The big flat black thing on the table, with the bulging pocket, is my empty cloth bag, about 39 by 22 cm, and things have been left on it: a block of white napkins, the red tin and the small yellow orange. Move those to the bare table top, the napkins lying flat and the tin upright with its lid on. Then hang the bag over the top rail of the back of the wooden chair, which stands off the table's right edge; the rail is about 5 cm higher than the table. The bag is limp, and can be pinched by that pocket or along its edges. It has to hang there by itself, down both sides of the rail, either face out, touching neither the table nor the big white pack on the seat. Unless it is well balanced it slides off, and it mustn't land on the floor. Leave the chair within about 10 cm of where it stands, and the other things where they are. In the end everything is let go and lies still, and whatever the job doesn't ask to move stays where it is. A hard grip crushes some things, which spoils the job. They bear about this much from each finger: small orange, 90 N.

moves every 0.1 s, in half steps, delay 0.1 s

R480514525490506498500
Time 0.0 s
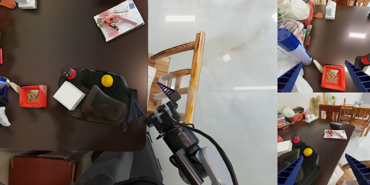C585 R500655262444528578581500558104e555593156 L359657265486559580599501516103e381652160

R462530550482514496500
R433534571478518496500
R420542581471520498500
R412538576469520497500
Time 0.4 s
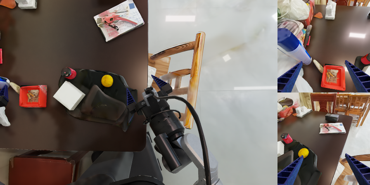C585 R493664273456543579588505547104e558603169 L359657265486559580599501516103e381652160

R415536568468522494500
R419534555468522494500
R424530548470522495500
R432528532470522495500
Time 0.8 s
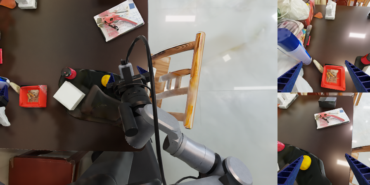C585 R478673286472564572596510528104e550627200 L359657265486559580599501516103e381652160

R438524522468524494500
R445522505468524494474
R448518496468524494474
R456518481466524494486
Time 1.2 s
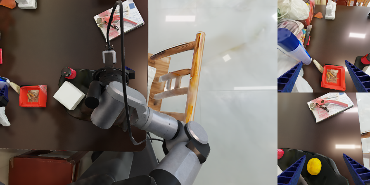C585 R467679288488581558599510507086e529639221 L359657265486559580599501516103e381652160

R459512472466524494500
R467508456466524494500e480432610
R473504447469524493500
R493500455476518489500e498416591
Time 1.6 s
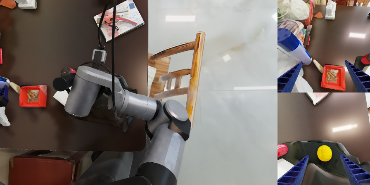C585 R458682279499593536599506486079e516635237 L359657265486559580599501516103e381652160

R491498460484512492500
R495500479491506496500
R500500496
hold
